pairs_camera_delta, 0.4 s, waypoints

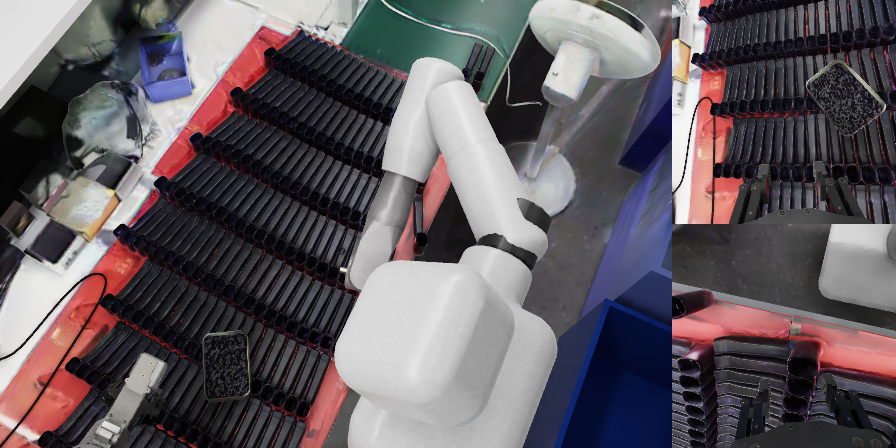R 88 127 1354, 12 18 98, -23 96 -15, 49. L -321 274 1107, 6 -24 97, 87 48 7, 42. Camera 1379, 0 -41 -91

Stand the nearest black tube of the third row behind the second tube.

R: position x=+3 y=+16 z=+30 rotation rx=+1.9 ry=-7.2 rz=+2.7 grip=+2 | L: position x=+0 y=+0 z=+0 grip=+1
